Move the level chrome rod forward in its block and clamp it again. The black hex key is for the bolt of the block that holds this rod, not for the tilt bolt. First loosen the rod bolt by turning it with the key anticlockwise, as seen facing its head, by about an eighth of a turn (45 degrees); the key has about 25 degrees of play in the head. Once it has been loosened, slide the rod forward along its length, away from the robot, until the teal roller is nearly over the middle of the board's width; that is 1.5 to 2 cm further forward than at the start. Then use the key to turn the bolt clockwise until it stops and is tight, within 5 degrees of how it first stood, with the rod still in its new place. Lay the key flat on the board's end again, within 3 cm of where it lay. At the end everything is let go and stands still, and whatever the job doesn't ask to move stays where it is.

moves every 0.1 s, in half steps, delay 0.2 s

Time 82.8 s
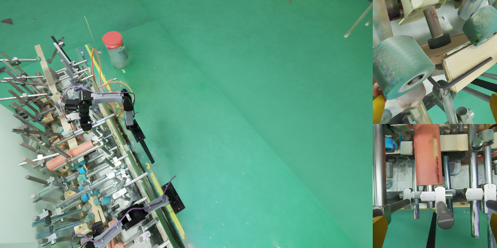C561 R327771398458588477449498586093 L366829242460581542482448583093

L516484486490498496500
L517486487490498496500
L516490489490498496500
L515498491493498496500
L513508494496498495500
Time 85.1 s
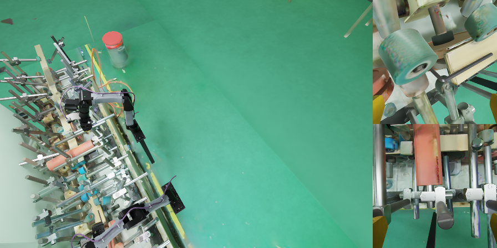C561 R327771398458588477449498586093 L368826240461584539480451585093

hold
L503500511514498500460
L505500518531496500460
L508502524543492499462
L512502526550488496482
L512502529549484493491
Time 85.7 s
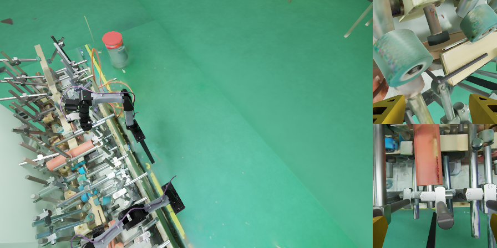C561 R327771398458588477449498586093 L368827242461579546480443580045

L508498533549482490500
L503496533546478487500
L501498529545478485500
L502496520534480488500
L501498517530480486500
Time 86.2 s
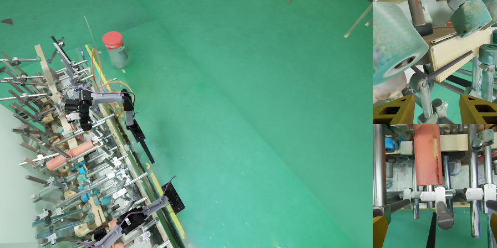C561 R327771398458588477449498586093 L369829246460567562471426561037

L500498514530478483500
L501504517531476481500
L503510518532476480500
L505510515525482483500
L505510510517486487500
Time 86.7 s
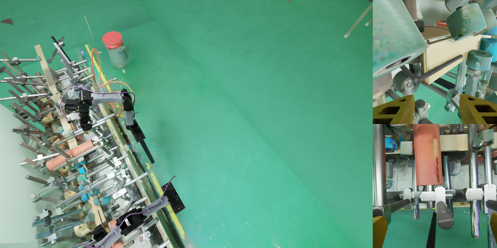C561 R327771398458588477449498586093 L368829248457561566460421547037

L505510508513492491500
L505510508511494493500
L504508505509494494500
L504508505509494494500
L504506505508496495500
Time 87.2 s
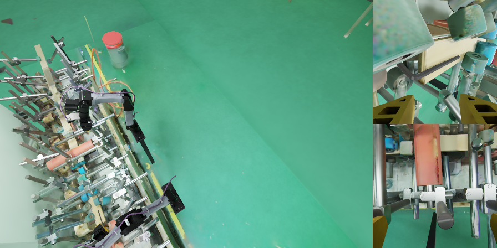C561 R327771398458588477449498586093 L368830249457559568456420541037

L503506502
L502504501
L503504499
hold
hold
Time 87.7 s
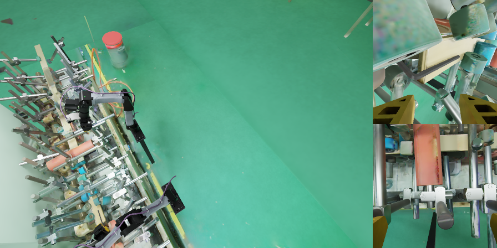C561 R327771398458588477449498586093 L369830250457558569453420538037

hold
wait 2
L498504503503496495500
L496506507510490492500
L495508508512486489500
L490508508515484488500
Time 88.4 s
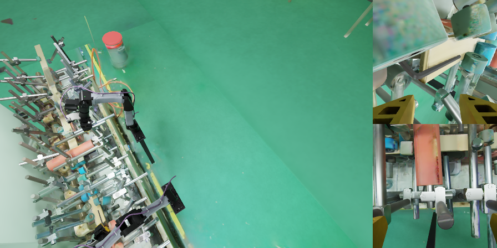C561 R327771398458588477449498586093 L369831250457557569451420535037

L487504506512484489500
L482502505511484490500
L484504507511486490500
L482502505510486492500
L482502505509486494500
